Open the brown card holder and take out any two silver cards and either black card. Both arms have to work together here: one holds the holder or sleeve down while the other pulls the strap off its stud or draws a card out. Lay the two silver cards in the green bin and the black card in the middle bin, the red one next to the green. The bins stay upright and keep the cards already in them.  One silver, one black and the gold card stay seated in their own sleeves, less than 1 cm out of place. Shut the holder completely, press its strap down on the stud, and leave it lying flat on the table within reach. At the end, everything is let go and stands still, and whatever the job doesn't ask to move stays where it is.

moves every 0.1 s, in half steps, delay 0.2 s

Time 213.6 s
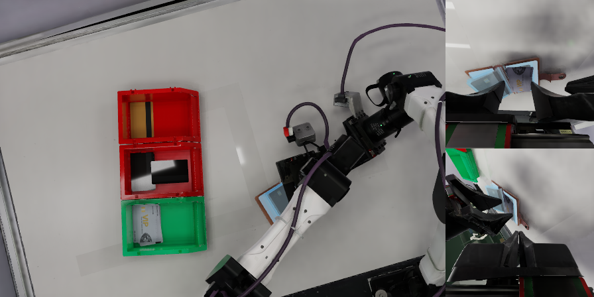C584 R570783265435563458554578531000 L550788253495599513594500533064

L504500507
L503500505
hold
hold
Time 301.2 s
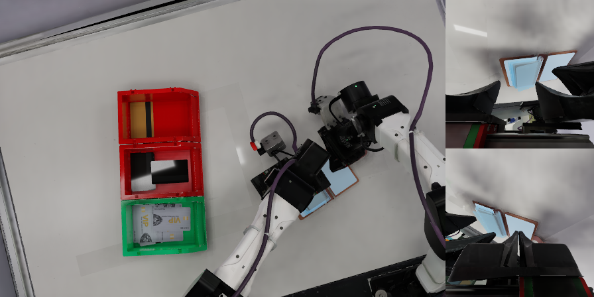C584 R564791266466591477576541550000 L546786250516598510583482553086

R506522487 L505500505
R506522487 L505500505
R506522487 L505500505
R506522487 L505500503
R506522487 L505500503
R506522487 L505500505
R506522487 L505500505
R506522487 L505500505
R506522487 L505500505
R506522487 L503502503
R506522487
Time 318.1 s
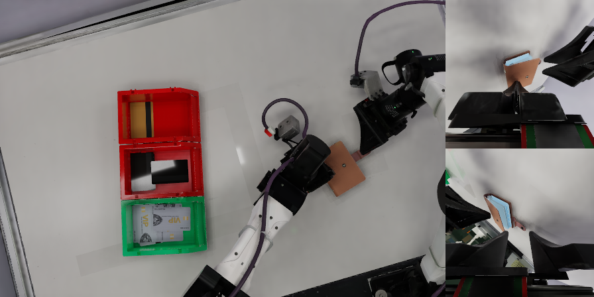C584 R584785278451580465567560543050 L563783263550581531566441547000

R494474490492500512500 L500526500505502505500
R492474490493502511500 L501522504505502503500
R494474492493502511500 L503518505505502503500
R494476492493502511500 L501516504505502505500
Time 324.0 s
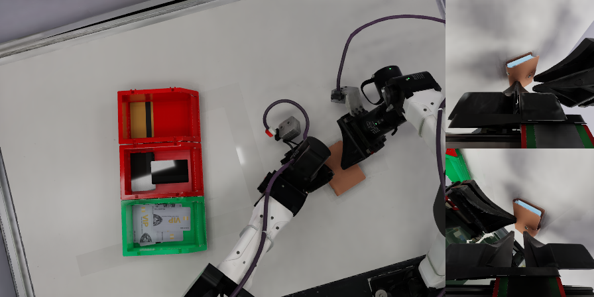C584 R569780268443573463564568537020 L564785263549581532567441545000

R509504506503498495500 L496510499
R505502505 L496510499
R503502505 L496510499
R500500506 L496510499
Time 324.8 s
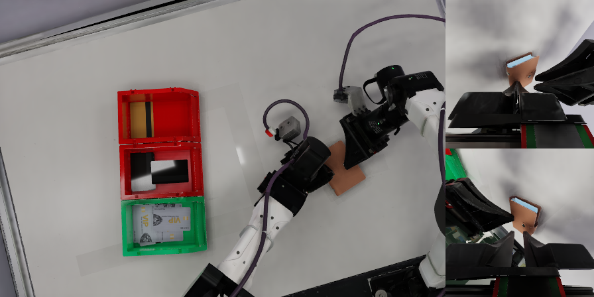C584 R571780268445575463565566537020 L564785263550581532567441545000

L496510499
L496510499
R498506501501498502487 L496510499
R496512499501498502487 L496510499
R494520498501500502484 L496510499
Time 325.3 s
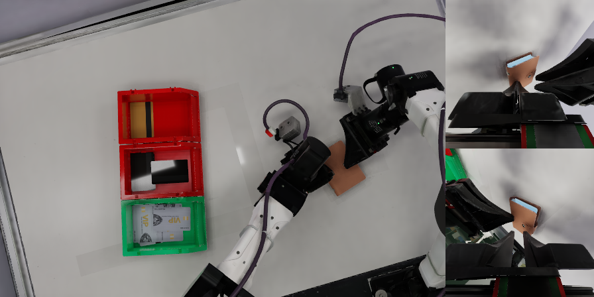C584 R571780268445575464565566538018 L564785263550581532567441545000

R491526495499500502495 L496510499
R491526495 L496510499
R492530490 L496510499
R497534489 L496510499
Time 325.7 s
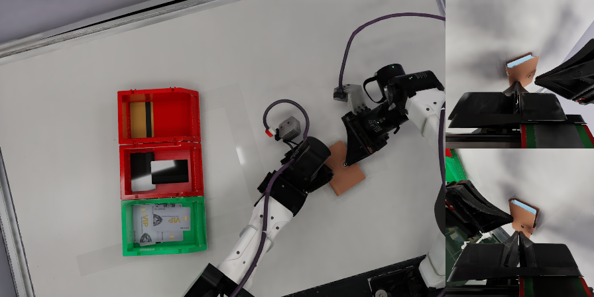C584 R571781269445576465565565539000 L564785263550581532567441545000

R497534487 L496510499
R497536487494500500500 L496510499
R495540486494500500500 L496510499
R495542486492500500500 L496510499
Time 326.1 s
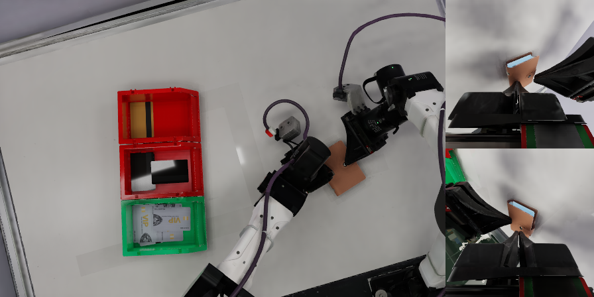C584 R571782270445576466565565540000 L564785263550581532567441545000

R498538485492500500500 L496510499
R498534485492500500500 L496510499
R498534483490500499500 L496510499
R498532483490500499500 L496510499
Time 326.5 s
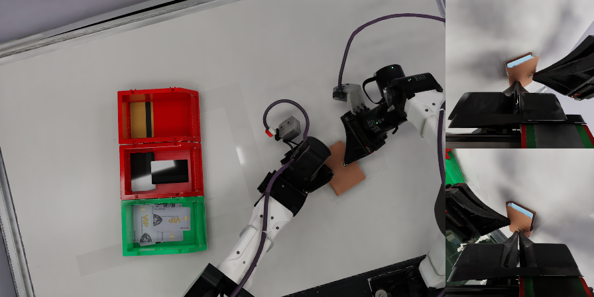C584 R570783270445577468565564541000 L564785263550581532567441545000

R498532483490500499500 L496510499
R498528485490500499500 L496510499
R497520489492500500500 L496510499
R496518491494500500500 L496510499
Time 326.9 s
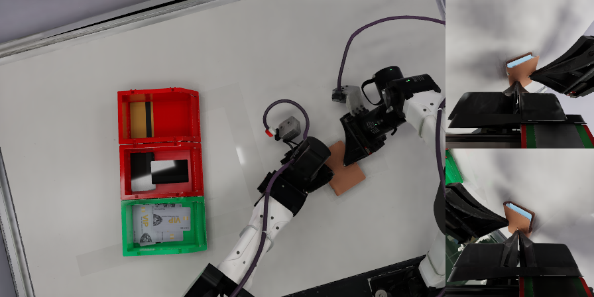C584 R571785269445576466565565540000 L564785263549581532567441545000

R496516491494500498500 L496508499
R496516491 L496510499
R498516491 L496510499
R498516491 L496508499
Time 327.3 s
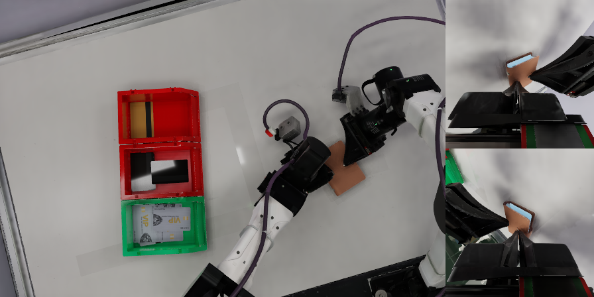C584 R571785269444576466565565539000 L564785263549581532567441545000

R496516491 L496510499
R498516491 L496510499
R498516491 L496508499
R496516491 L496508499
R496516491 L496508499
R498484491 L496508499
R498452493 L496510499
R519424505498500493525 L496510499
R540396521503500488525 L496510499
R558378538510500484540 L496510499
R573370538513498483527 L496510499
R561398521508498486520 L496510499
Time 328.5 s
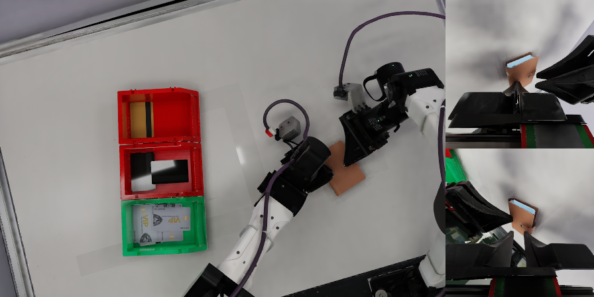C584 R572779271446577465566564539027 L564785263550581532567441544000

R542426499503496490506 L496510499
R521454483500496494500 L496510499
R514464485501496496500 L496510499
R510466492505498497500 L496510499
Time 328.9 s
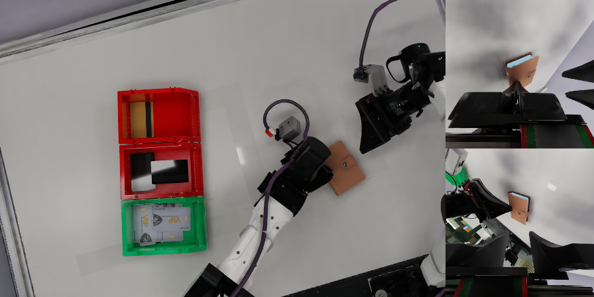C584 R579769276450580468570559540050 L564785263550581532567441544000

R509468496505498497500 L496510499
R507470498507498498500 L496510499
R504474501508498500500 L496510499
R501482502506498500500 L496510499
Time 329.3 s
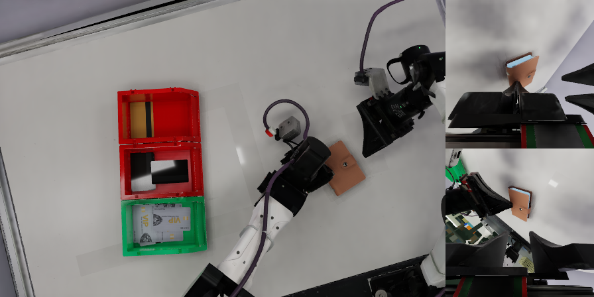C584 R580767274452581466570559539050 L564785263550581532567441544000

R499494504 L496510499
R499502504 L496510499
R499508502 L496510499
R499508502 L496510499
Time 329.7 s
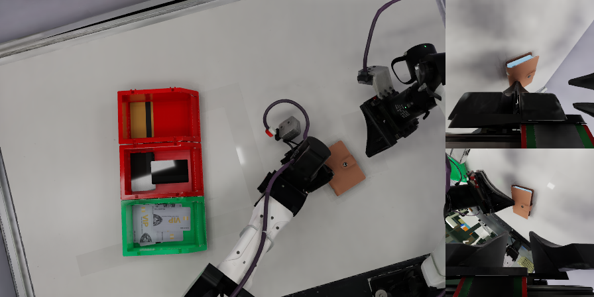C584 R581764275452582469570557542050 L564785263550581532567441544000

R499508502 L496510499
R499508502 L496510499
R499508502 L496510499
R499508502 L496510499
R498508501 L496510499
R499508502 L496510499
R499506502 L496480499499504504500
R499506502 L498448501499508504500
L478420488496508507525
L457392476491506510525
L442364463489504511540
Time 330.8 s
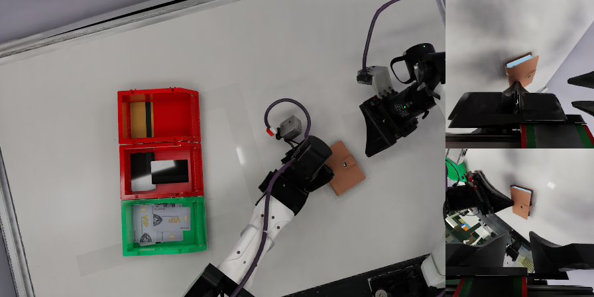C584 R581765275452582468570558541050 L563785263547582531570443543003

L446376463489502509527
L446348469495502505520
L461360485501500496506
L471378492502500492500
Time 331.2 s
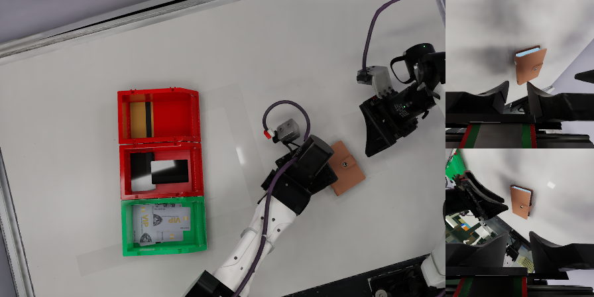C584 R581765275452582468570558542050 L558780258540589524576453545047

L480398499505498489500
L487410501505498489500
L493412504506498487500
L495412505506498487500
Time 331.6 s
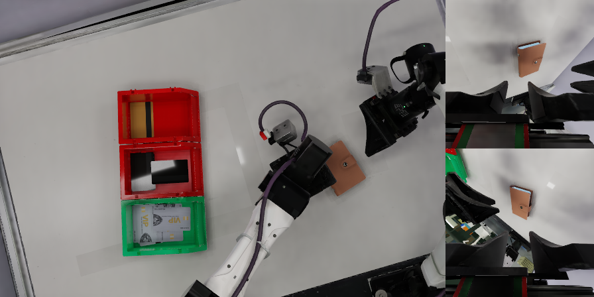C584 R581765275452582468570558542050 L555775256537590522578457546050

L498412508508500486500
L500424506508500486500
L504448501505502489500
L507478496502502494500
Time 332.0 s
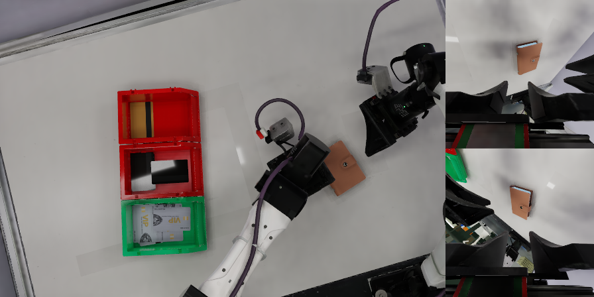C584 R581765275452582468570558542050 L553769257538589524576455546050

L507506496
L503520495
L503520495
L503520497
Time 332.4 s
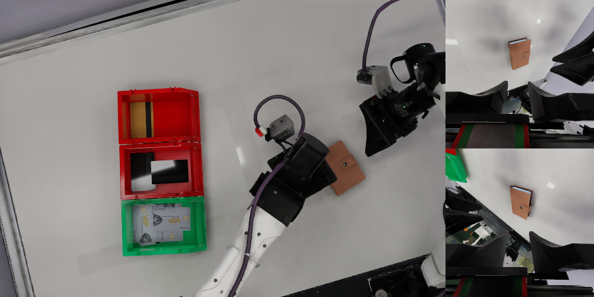C584 R581765275452582468570558542050 L554761258542587527574450545050

L503518497
L501518498
L500518500
L500518500
L500518500
L500514500
L500508500
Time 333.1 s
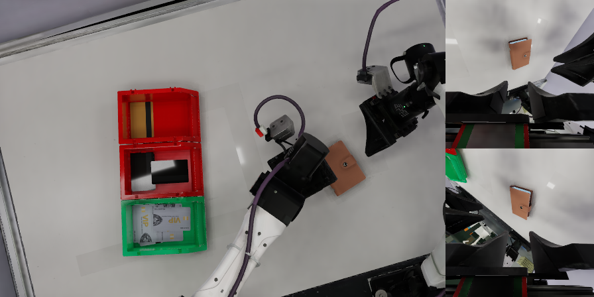C584 R581765275452582468570558542050 L554762258542587526574451545050

hold
hold
hold
hold
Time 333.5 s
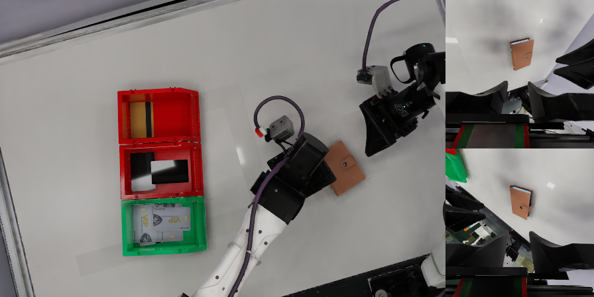C584 R581765275452582468570558542050 L554764258541587525575451545050

hold
hold
hold
hold
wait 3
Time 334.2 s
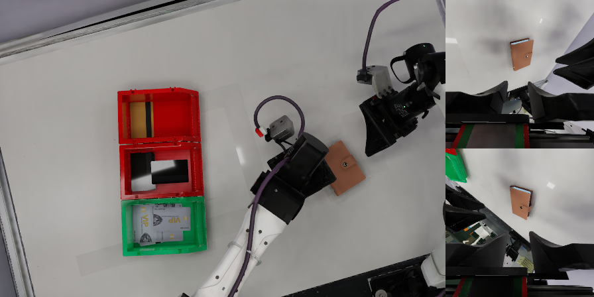C584 R581765275452582468570558542050 L554764258542587526575451545050

hold
hold
hold
hold
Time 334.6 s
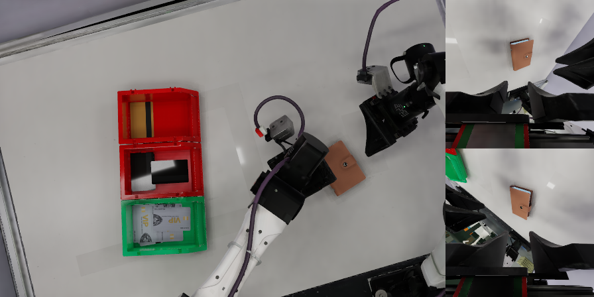C584 R581765275452582468570558542050 L554764258542587526575451545050

hold
hold
hold
hold
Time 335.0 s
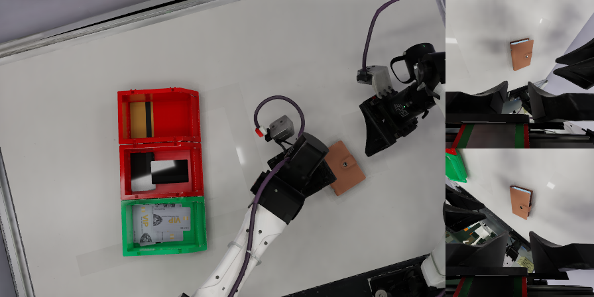C584 R581765275452582468570558542050 L554764258542587526575451545050

done
